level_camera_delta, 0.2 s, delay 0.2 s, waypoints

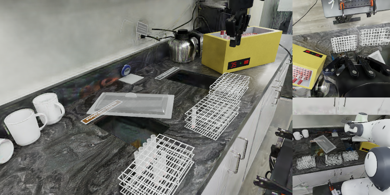R 306 203 721, 2 100 -1, -73 1 -68, 27. Camera 414, -3 49 87, 100 7 0

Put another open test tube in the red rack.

R406527380500497502499
